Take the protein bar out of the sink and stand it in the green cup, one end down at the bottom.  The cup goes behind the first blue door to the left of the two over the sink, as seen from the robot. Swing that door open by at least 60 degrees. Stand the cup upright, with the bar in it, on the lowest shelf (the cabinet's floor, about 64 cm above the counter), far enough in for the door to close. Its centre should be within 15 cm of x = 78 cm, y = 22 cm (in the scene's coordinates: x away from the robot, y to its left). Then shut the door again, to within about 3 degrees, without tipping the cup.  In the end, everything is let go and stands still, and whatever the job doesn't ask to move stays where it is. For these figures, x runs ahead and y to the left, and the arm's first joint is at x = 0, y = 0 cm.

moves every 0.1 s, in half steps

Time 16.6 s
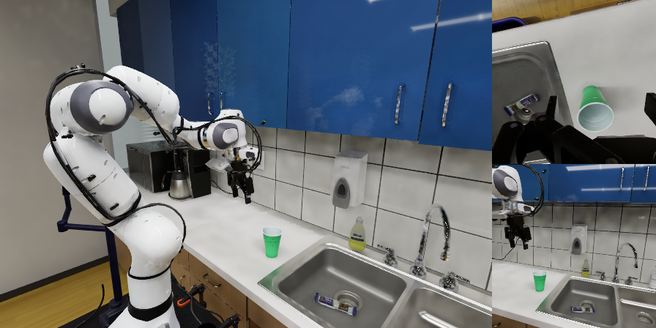C513 R496598483511599503446504584087e415507390

R522516501497508499473
R541530503495516499473
R567546507491524496476
R587556509490530494486
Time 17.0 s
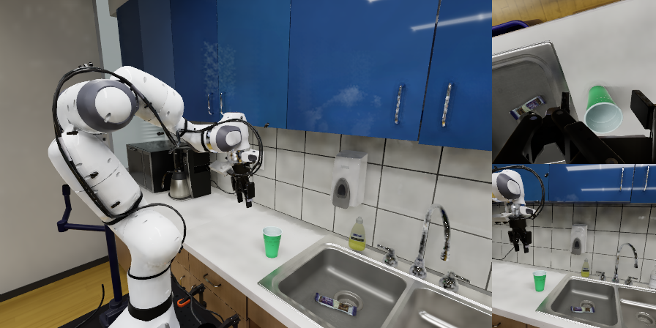C513 R500601483511599500452505588062e418506394

R596560513487532494495
R576546515490524494500
R577546517490524494500
R580544517490526494500
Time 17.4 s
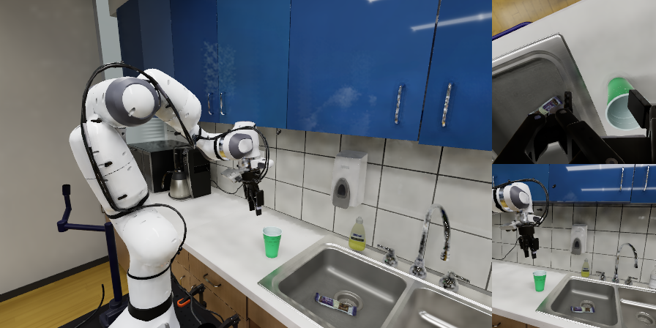C513 R510609484512599493464511593060e427504404

R588548515489530493500
R575542513491526493500
R578546514491526493500
R583550514492526495500
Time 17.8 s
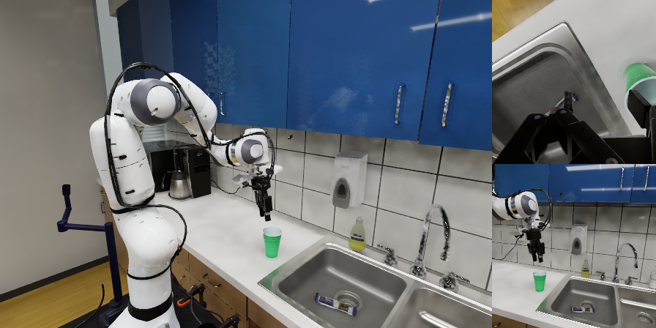C513 R520616484513598487476516596060e437504412

R589554512491530496500
R577546512492524495500
R579548511493524497500
R582550509493526497500
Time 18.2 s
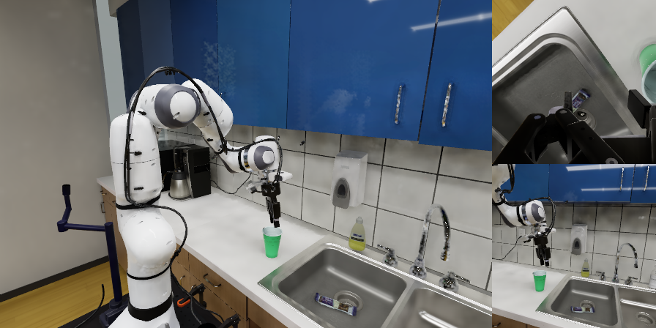C513 R530623485512598482489519597060e447506419

R588554508493528497500
R578546505495524499500
R581550503496524500500
R583552499497524499500
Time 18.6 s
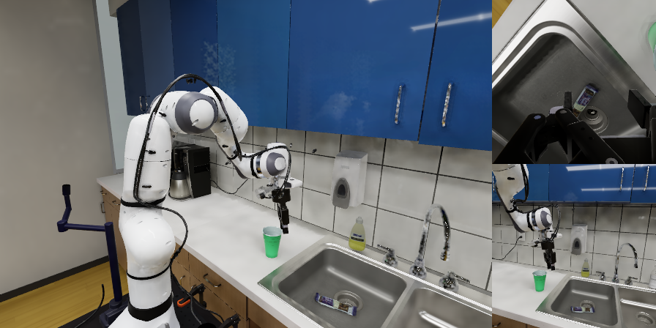C513 R540630485509597480500520598060e458510425

R590554498496526500500
R575546497497522499500
R577550496498522501500
R579552492499524503500
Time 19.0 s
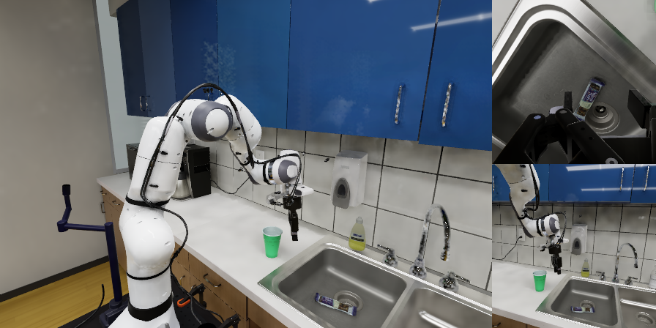C513 R550638484506597479511521597060e467515429

R585556491499526503500
R572546492500522504500
R570550493504522507500
R569552491508522509500
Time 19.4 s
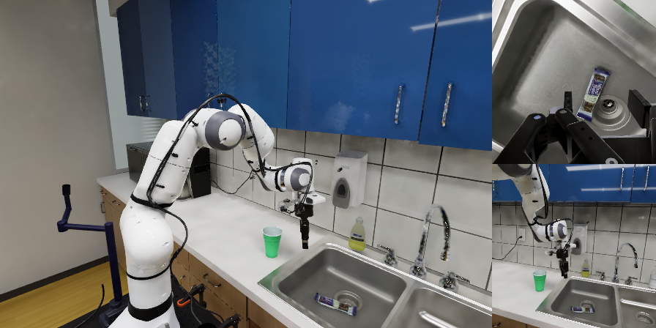C513 R560645482503598479520520596060e476522432

R574556488511524510500
R562548491510520508500
R565552487513518511500
R566554486517516513500
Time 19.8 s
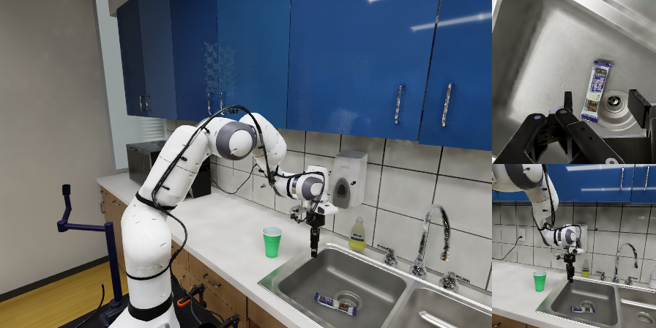C513 R569652479497599483530517594060e484528432

R574558484520516514500
R564548485516512511500
R565552484519512512500
R565556487520514514500
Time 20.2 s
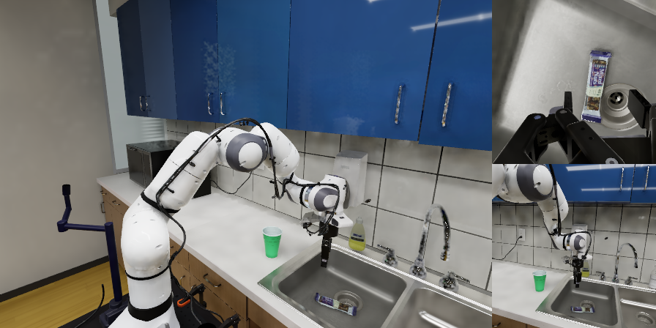C513 R578660475491599491537511592060e492536431

R569560487523514514500
R559550490519512512500
R556558488517510513500
R552562490517510513500
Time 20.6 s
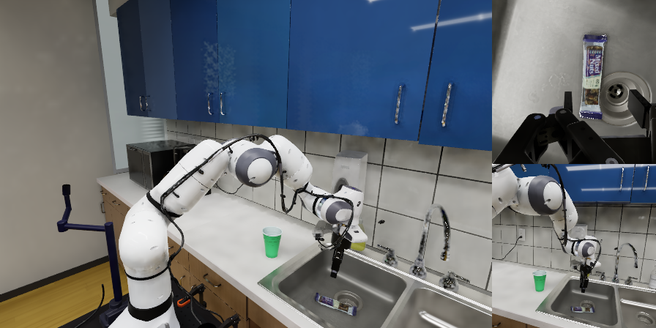C513 R587668471487599500543505590060e500545428

R552570490518510515500
R543558493514506512500
R542566492513506511500
R536568495512504509500
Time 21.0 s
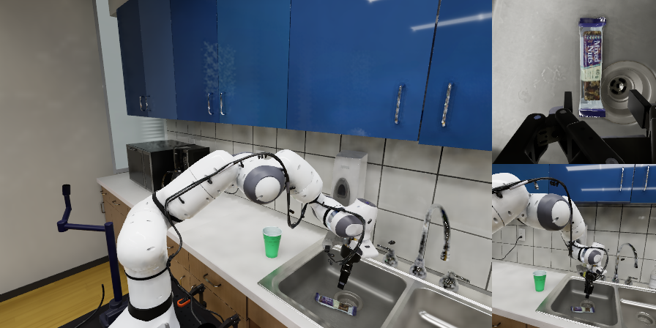C513 R594677468484599506547502588060e506555426

R533566497510502508500
R525552499510502508500
R520546502507500508500
R515538502506500506500
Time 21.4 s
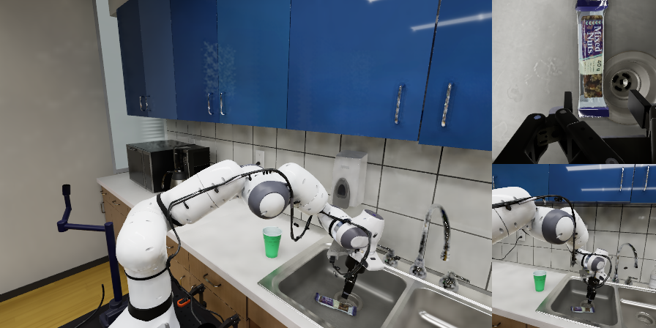C513 R598686467483598508548501588060e509564426

R513534502506500506500
R508530502506500506500
R507526500506500506500
R503516501506498506500
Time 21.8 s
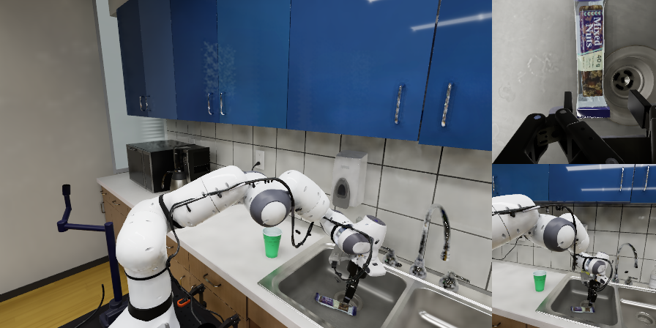C513 R599691467483598509548501588060e510570426

R503514501505498504500
R500514500505498504500
R500514500503500505500
R502516499503500505500
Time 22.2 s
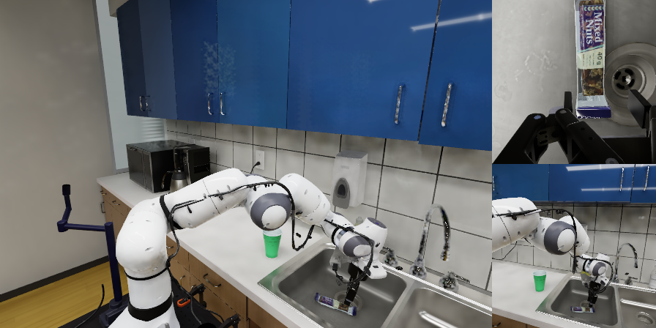C513 R600693467483598509548500588060e511572426

R500512500503500505500
R499508498503498505500
R497504499503498505500
R495500499503498505500
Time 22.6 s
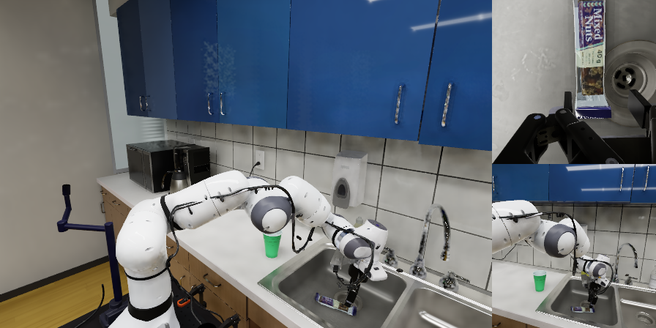C513 R601694467483598509548500588060e511574426

R495498499503498505500
R495498499503500505500
R496500500
hold
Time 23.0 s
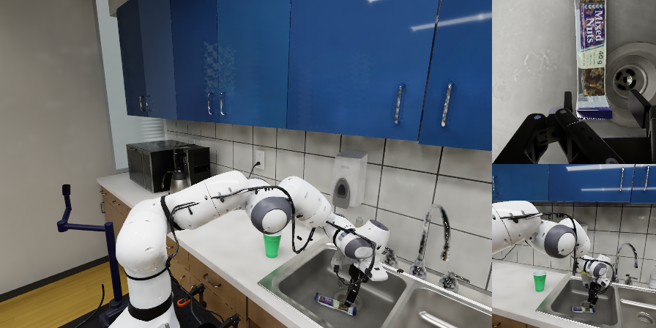C513 R600694466481598510548500588060e511575426

hold
hold
hold
hold
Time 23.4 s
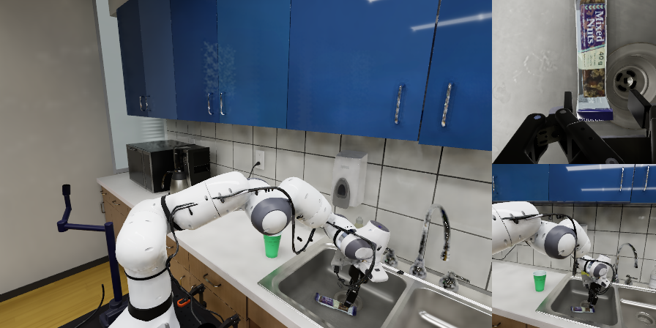C513 R600694466481598510548500588060e512575425

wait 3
R497514499501496502500
R495528499502492503500
R496530500502492503500
R497536499501492502500
R500534500
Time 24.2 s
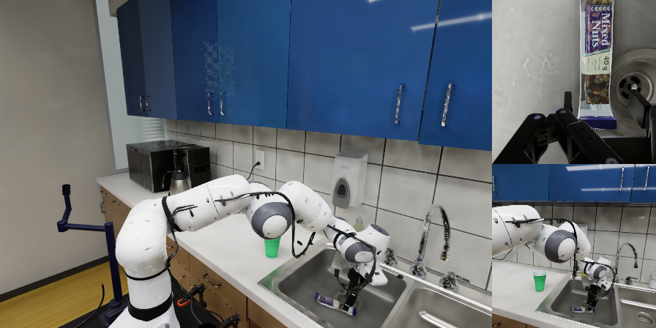C513 R599698467478597511545500589060e512579426

R503528501
R503524501
R504518500
R504518500
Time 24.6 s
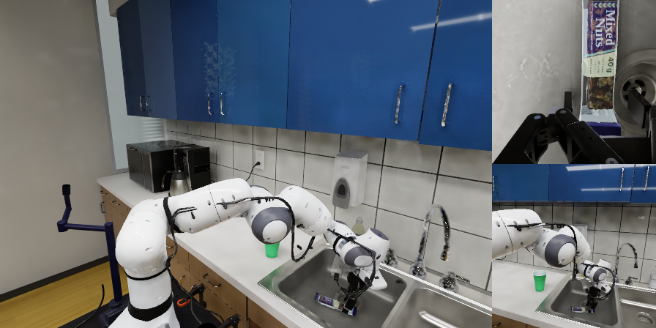C513 R599702467478597511544500590060e512582426

R504518500
R503518501
R503514501
R503510501
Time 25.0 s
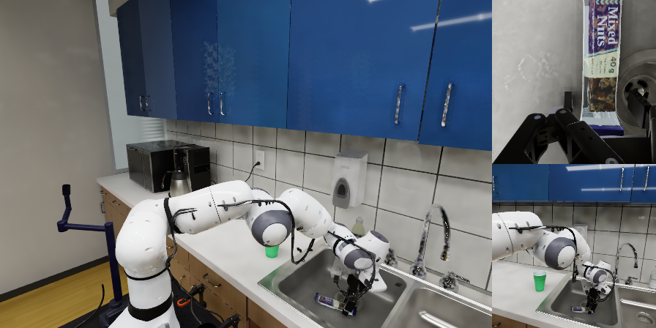C513 R598704467478597511544500590060e512584426

R504506500
R504502500
R504502500499498498460
R503502501499498498460
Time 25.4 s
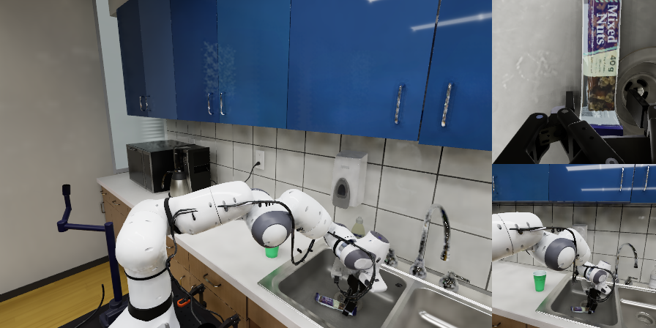C513 R599704467478597511544499590052e512584426

R500502500500498500460
R500502500498498501460
R497504499498498501462
R497506499498498501468
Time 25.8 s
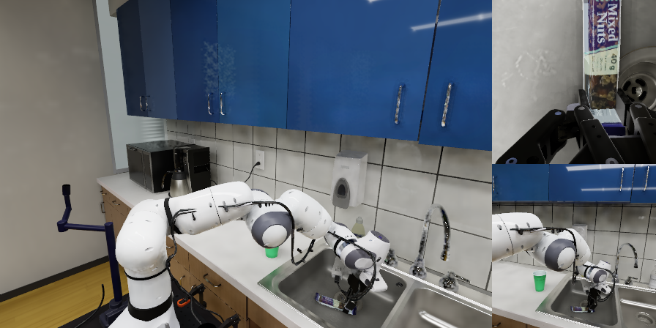C513 R599704467478597511543499590032e512585426

R499506498497500499469
R499506498497500499469
R498506497
R498506497
R498506497
R498506497
R498504497
R498504497
R498504497
R498504497
R498504497
R498504497
R498504497
R498504497
R498504497
R498504497
R498504497
R498504497
R498504497
R500480496
R500456496
R494412494
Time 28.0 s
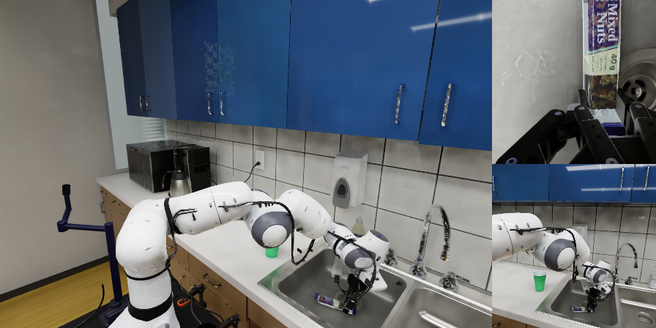C513 R599703467478597511543500590032e512583426

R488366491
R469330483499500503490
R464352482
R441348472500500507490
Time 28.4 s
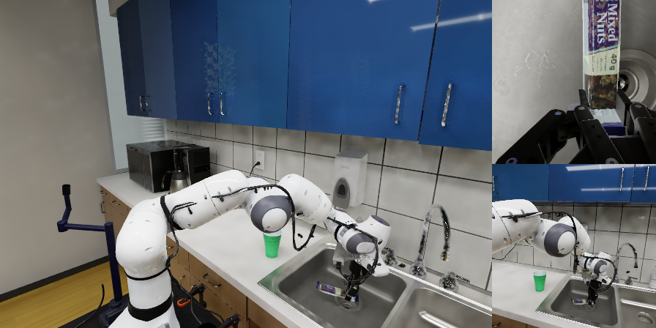C513 R600688467480597510541499591032e511571425

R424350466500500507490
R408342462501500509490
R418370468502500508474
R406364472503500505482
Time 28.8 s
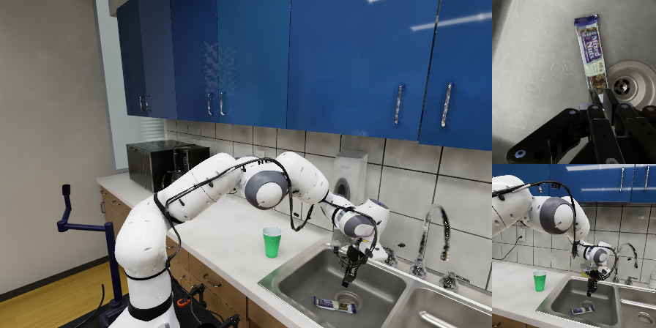C513 R594672464478597508540502591008e507555423

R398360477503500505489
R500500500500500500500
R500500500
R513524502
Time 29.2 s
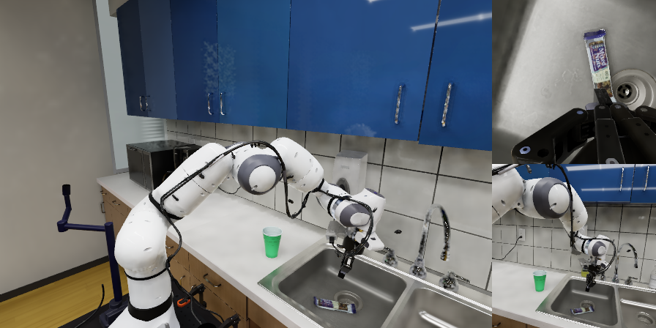C513 R589664462477597507540503592000e503546422

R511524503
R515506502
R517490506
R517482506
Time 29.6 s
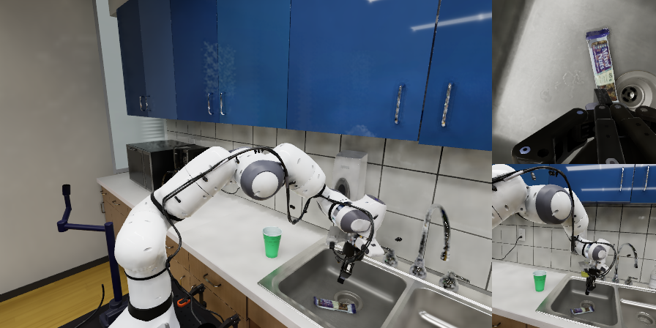C513 R590668462476597507540504592000e504549422

R512482504
R505488501
R498492501
R495494499
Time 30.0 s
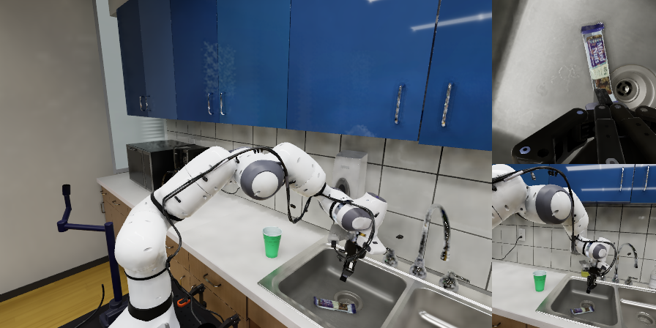C513 R592667462478597507540502592000e504549422

R493496500
R493496500
R491498501
R491498501
R493500500
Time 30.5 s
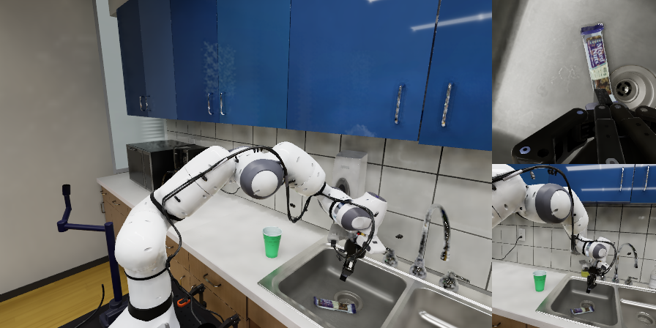C513 R591667463478597507541502591000e504549422

R495500499
hold
hold
hold
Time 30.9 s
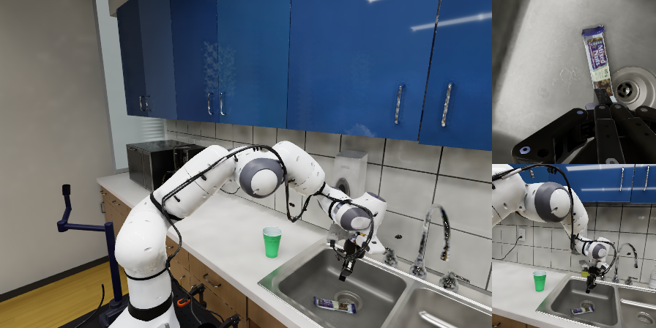C513 R590666462478597508541502591000e504548422

hold
hold
R510518508500492500540
R516536516501488497540
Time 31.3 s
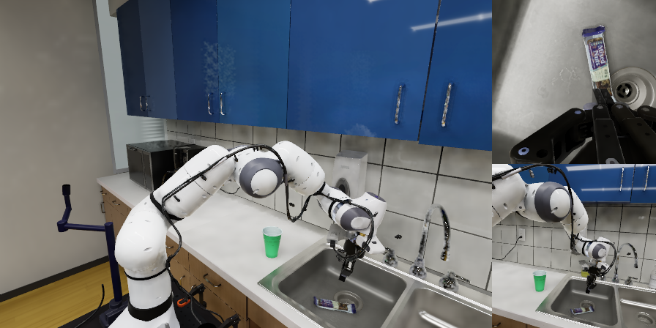C513 R590667463478597508539502592008e504549423

R528562523500480496540
R539586530501476495540
R543588530499478494539
R547594523499480494530
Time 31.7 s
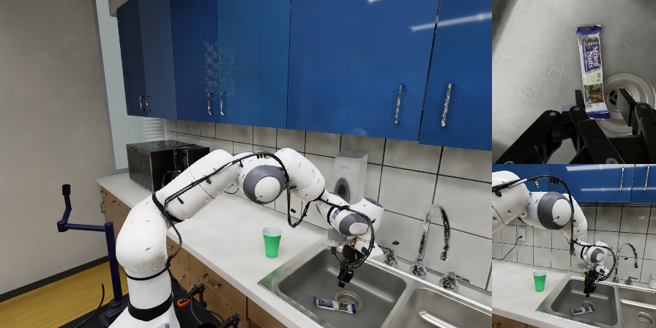C513 R592675467478597508530499595044e506554425

R545588517497482495521
R544580511497486495512
R539560507497490495500
R534554503497492495500
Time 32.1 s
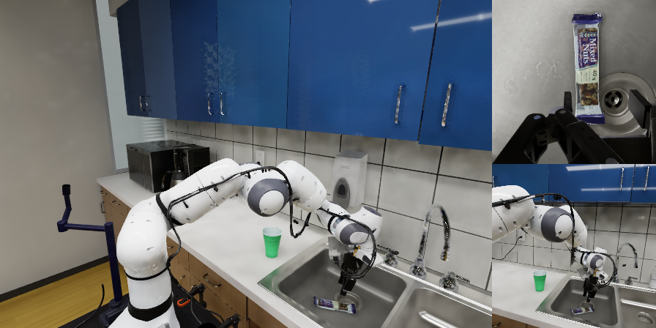C513 R594684469479598507524498597060e509563427

R531548500495494496500
R527544498495496496500
R525542499495496496500
R522540498496496498500
